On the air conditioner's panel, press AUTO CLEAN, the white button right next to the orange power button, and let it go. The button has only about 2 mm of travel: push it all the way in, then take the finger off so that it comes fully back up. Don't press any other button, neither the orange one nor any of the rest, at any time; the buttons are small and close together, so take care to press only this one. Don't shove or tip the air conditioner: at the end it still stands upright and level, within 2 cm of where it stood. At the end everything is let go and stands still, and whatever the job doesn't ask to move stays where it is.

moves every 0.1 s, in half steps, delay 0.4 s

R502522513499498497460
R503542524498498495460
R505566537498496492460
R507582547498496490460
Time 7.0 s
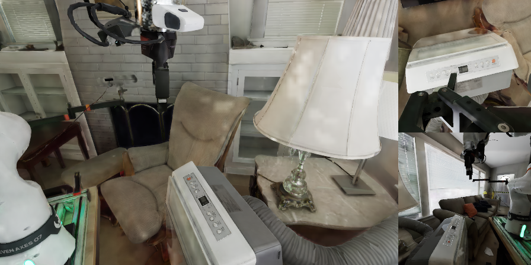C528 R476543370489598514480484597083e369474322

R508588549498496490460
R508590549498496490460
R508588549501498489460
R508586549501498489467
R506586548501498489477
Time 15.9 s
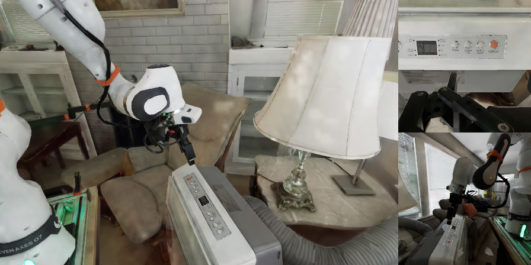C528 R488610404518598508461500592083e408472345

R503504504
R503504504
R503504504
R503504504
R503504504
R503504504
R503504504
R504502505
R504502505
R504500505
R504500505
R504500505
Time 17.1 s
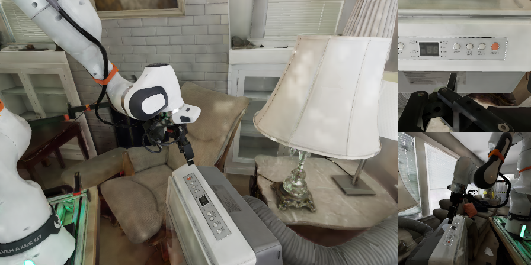C528 R487609403518598508461500592083e406471344

hold
hold
hold
hold
hold
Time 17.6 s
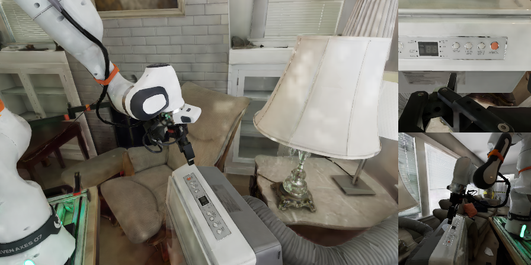C528 R487610404518598508461500592083e407471344

hold
hold
hold
hold
hold
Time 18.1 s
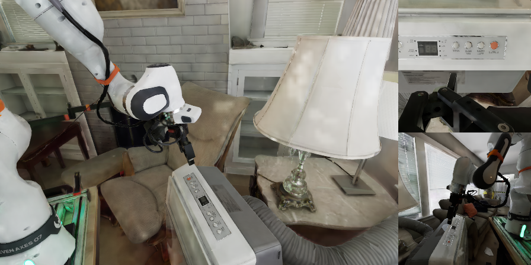C528 R487610404518598508461500592083e407471344

hold
hold
hold
hold
hold
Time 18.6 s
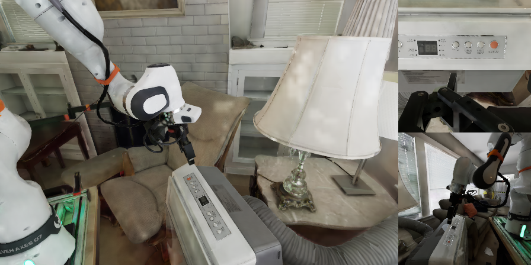C528 R488609404518598508461500592083e407471344

done
